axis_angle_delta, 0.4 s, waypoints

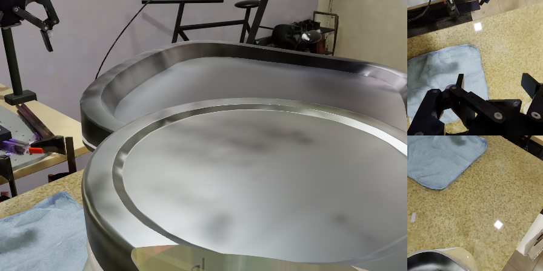R 338 35 323, -2 18 -98, 27 95 17, 88. Camera 1087 -305 530, -62 66 -42, 73 68 0

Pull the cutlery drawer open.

position: 8.7 15.7 -5.8; rotation: -0.56 0.00 -0.83 11.7
